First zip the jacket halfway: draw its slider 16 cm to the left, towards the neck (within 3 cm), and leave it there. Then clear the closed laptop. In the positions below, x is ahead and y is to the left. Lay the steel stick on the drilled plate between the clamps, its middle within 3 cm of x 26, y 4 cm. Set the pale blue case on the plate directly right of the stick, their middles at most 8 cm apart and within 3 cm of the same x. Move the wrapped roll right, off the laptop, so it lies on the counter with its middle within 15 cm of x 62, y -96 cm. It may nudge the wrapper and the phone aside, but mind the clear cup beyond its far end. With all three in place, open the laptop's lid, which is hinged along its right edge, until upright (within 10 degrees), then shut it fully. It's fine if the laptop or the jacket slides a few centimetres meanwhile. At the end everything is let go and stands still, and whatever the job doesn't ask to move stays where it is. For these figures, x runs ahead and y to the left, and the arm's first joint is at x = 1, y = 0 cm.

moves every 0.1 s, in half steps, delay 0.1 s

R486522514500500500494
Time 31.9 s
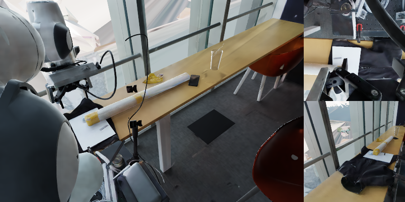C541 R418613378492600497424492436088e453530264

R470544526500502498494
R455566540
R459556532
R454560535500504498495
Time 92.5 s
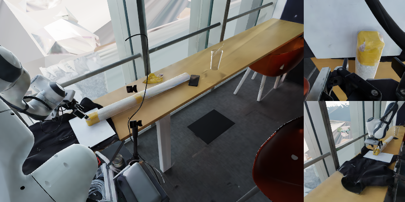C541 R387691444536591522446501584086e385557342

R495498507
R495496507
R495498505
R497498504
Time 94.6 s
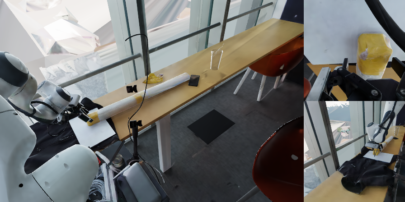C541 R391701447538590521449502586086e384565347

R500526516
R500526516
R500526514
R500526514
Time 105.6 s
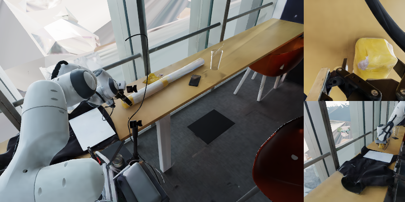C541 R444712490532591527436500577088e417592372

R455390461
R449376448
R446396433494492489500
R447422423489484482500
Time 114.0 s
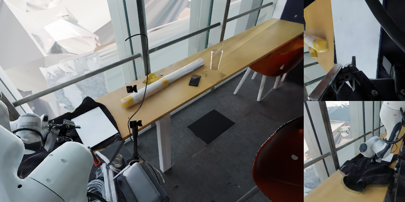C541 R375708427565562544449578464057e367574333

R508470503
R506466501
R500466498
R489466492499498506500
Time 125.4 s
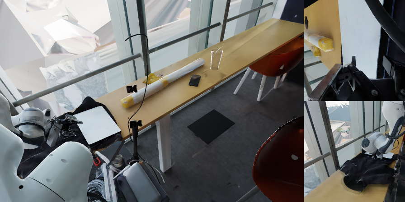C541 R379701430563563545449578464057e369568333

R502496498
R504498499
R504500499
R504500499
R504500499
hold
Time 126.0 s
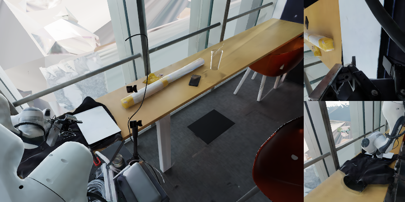C541 R379701430563563545449578464057e369568332

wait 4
R498508500
R498516500
R500526500
R500534502
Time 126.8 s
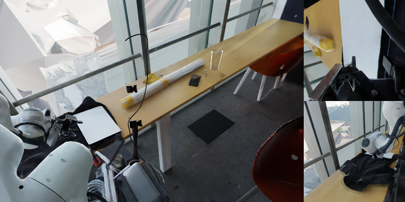C541 R380701430564562545449578464057e369568332

R501536504
R501536508
R504530513
R507526519
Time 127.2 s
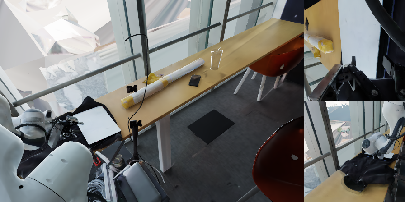C541 R381703429564562545449578464057e369569333

R510522524
R514520526
R514520526
R514520526
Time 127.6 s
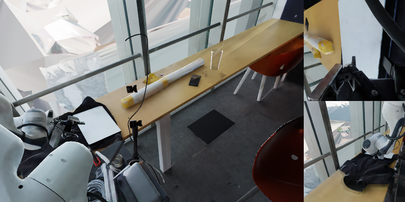C541 R383703430564562545449578464057e369570333

R512520526
R510518524
R505518521
R501518518
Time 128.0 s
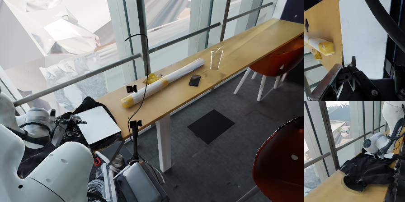C541 R385703431564563544448578465057e369570334

R499518518
R499518518
R499518518
R499516518
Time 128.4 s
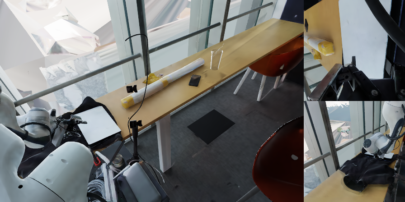C541 R385704432564563544448578465057e369570334

R498512516
R496506512
R495502505
R494500499
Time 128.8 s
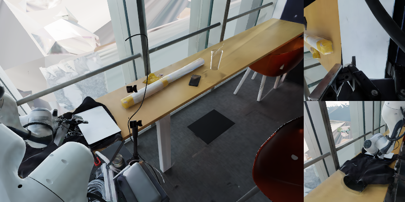C541 R385706434563563545449578464057e369572336

R496500497
R499498496
R501498496
R503498496
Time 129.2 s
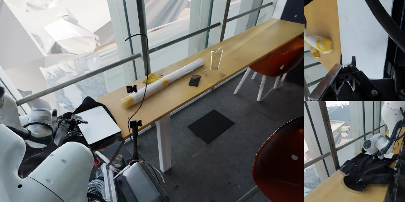C541 R384706434563563546449578464057e369572336

R503498496
R503498496
R503498496
R503496496
R501496496
R504488499
R506478501
R510456504
R514436504
R517422505
R523412506
R529406509
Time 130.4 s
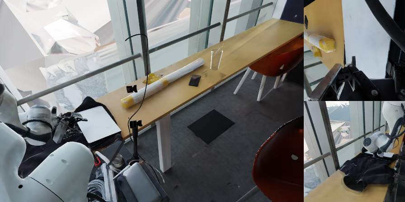C541 R385701435563563546448578464057e371569335

R533404511
R537406512
R539410512
R543414513
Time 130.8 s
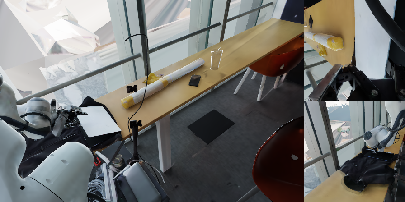C541 R388690438563563546448577464057e375561334

R544418515
R530446505
R513474492
R500500484
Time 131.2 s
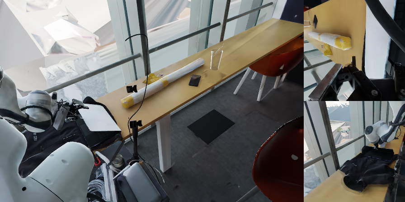C541 R392682440562563546448577464057e379556333

R495512481
R493516483
R492518485
R494520487
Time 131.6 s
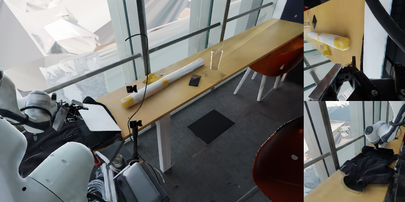C541 R391683439562564545448577463057e379556333

R494520489
R493520491
R491522491
R491516495
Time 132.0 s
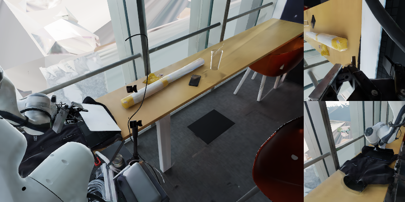C541 R390686437562564545449577461057e378557334

R492512497
R494506501
R494504501
R493504503
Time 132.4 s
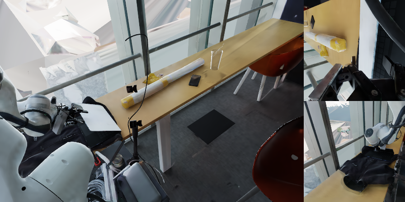C541 R390687436563564545449577461057e377558334

R493504503
R494502501
R498502502
hold
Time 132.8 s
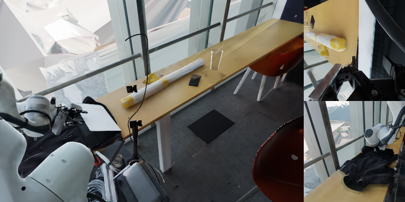C541 R389688437563563545449577463057e377558333

R504498503
R504498501
hold
hold
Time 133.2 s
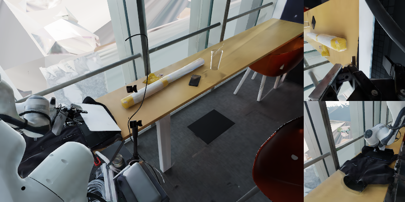C541 R389688437563563546449578464057e376559333

hold
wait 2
R500500500501500496473
R502502500505502491473
R500502500505502493476
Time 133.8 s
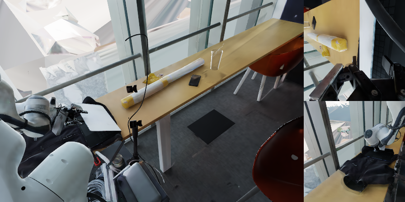C541 R390688437564562545449578464050e375559333

R498504502505500495485
R497504506503500496464
R501502506502500498470
R501500508502500498472
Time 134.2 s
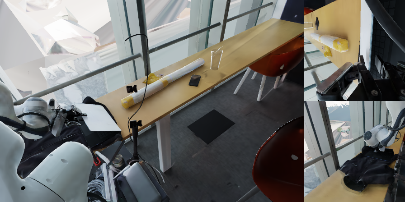C541 R389688436566560546452580465023e374561332

R501500506502500500482
R501502506500500500491
R499502504500500500495
R499502504500500500495
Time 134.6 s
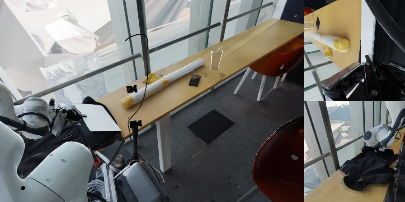C541 R389688437566559546452581466005e374561332

R499502504500500500495
R499502504
R499502504
R499502504
hold
R501498504499500504495
R503494505497500506495
R507486507492500513495
R511476510487498520495
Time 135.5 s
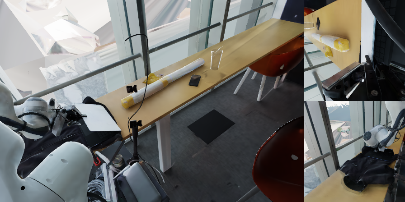C541 R389688437566559546452581466005e374561333

R516464513479498529495
R522454512474496534495
R525446506472496538495
R524444500470496540495
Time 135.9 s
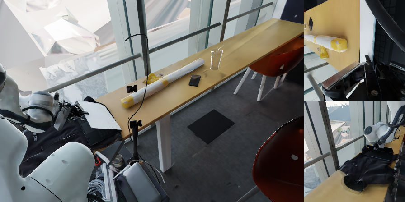C541 R392685441561568542443573463005e380557336

R523444493469496542495
R521446493469494542495
R520452491471494542495
R518454491473494540495
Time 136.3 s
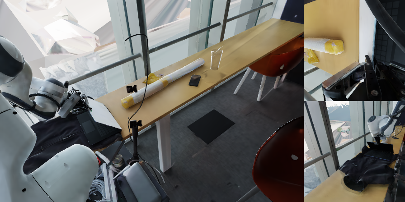C541 R397679445548582531432557455005e393549340

R516460488473494540495
R514464488473494540495
R512468490473492540495
R510470489473492540495
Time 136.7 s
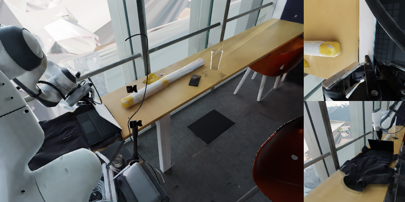C541 R404675449532592521423539449006e405545343

R508474489473494540495
R506478489474494538495
R495482483479496529494
R493486483480496525494
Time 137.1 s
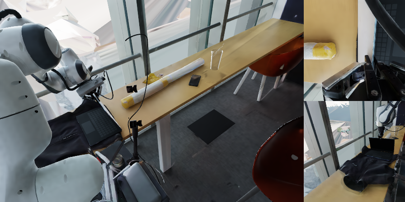C541 R409672452515598511418519445006e414544346

R488488484480496525494
R488490486482494524494
R490492488484494522494
R488494488485494520494
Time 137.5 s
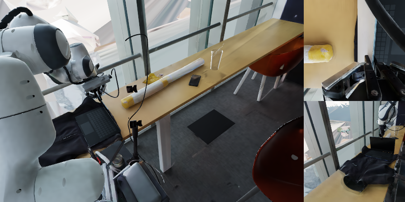C541 R412671453506600504417507445007e419545348

R486494488485494520494
R486496488485494520494
R484496487485494520494
R480496485487494516493
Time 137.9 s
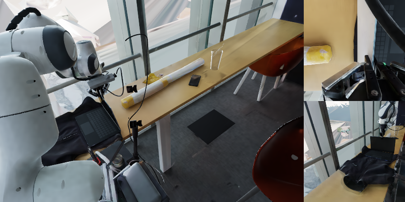C541 R415670455499600500417499445007e422546350

R476498482488494514493
R473498480490494511493
R469498477492494511493
R469498477493494509493
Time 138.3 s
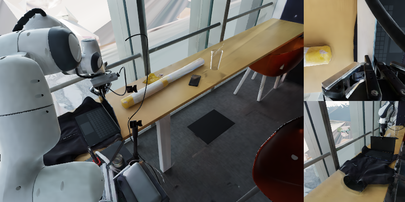C541 R416670456496600498417495445007e424547352

R467498477493494509493
R467498477493494509493
R471498477493494507493
R479500481495496505493
